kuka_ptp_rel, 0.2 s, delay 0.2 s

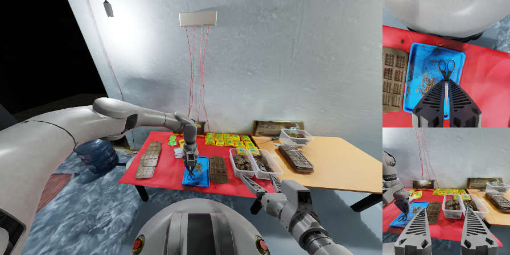R joints -128 4 8 -163 6 -18 6, 333 -258 203, 92 0 -38, -1 -100 -2, 119. L joints -38 17 117 -69 8 -30 -59, 505 40 21, 0 0 -100, -10 100 0, 12. Base. Camera 39 25 657, 84 1 -55, 1 -100 -1

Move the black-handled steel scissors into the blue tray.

R: GRIP(118.9)
L: GRIP(26.7)
